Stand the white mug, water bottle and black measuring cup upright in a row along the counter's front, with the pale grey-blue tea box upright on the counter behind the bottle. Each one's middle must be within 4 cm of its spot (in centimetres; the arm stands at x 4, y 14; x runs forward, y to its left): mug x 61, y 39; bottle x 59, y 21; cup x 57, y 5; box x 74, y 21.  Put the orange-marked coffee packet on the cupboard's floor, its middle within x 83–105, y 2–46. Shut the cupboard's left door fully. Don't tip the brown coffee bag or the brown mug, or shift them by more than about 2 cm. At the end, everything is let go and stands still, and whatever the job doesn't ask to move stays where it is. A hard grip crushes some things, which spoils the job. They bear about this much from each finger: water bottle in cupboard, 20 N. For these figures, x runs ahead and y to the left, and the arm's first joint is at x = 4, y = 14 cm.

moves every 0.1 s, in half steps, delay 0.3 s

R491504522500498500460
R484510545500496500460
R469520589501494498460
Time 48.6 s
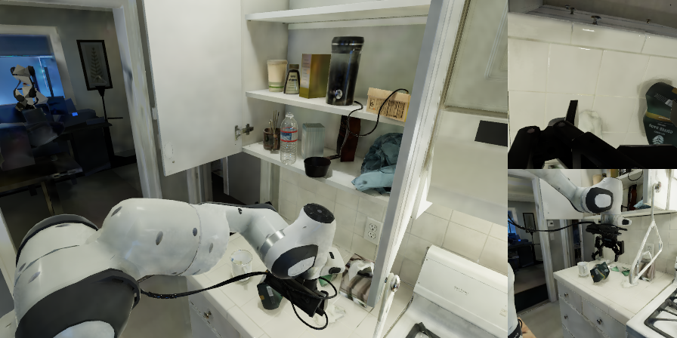C523 R529670401494598518422484561088e440570323

R457526625503492497470
R448532656503492497481
R445536671503492497491
R445538678505492497500
R449538679505492497500
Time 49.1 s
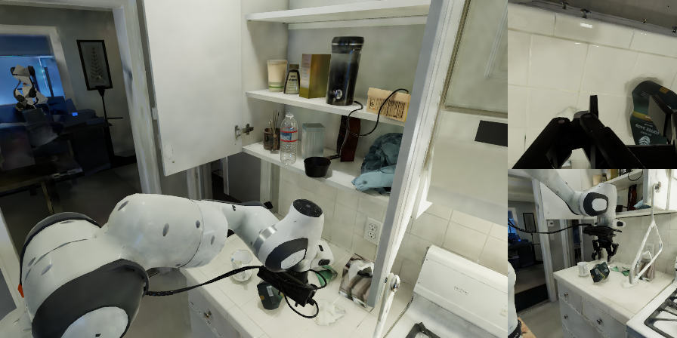C523 R524672412495598518419485557049e441570326

R449540679507492496500
R449540679507492496500
R447540678507492496500
R446538676509494497500
R453534659509494497500
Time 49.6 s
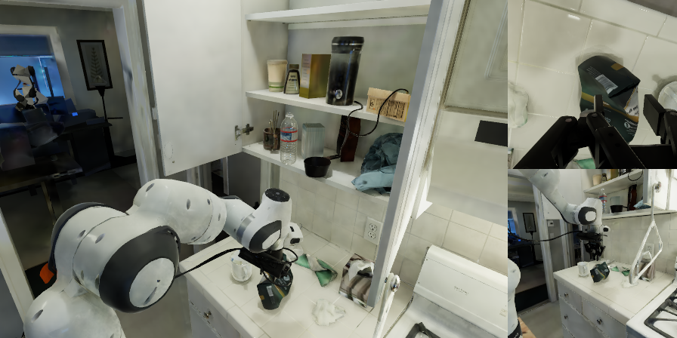C523 R510680442496598520415487550044e447572341

R461530641509496497500
R472524611507498498500
R483518591507498498500
R494510561
R503502539
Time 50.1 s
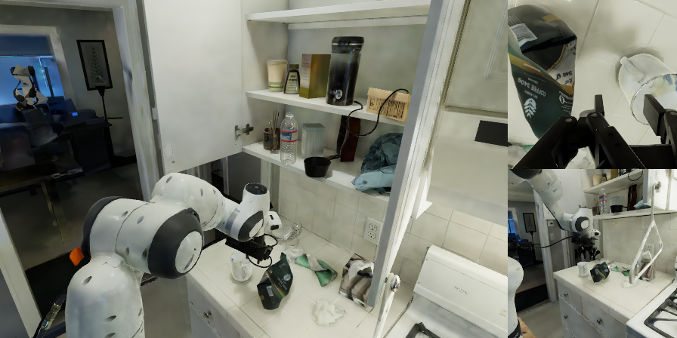C523 R498686470498597524411487544044e452576356

R506498523
R505496516
R506496514
R505498512
R505500512
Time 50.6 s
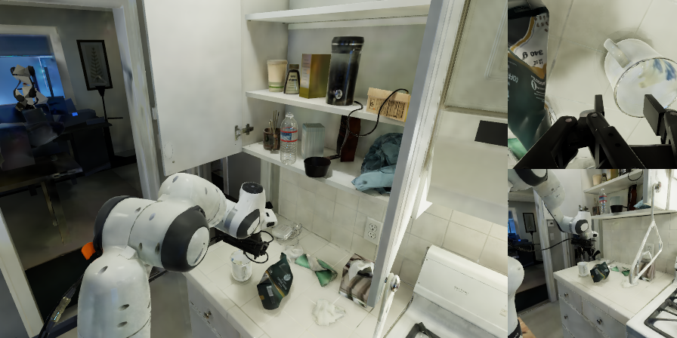C523 R496689477498597526411486543044e453579362

R504502507
R501502504
hold
hold
hold
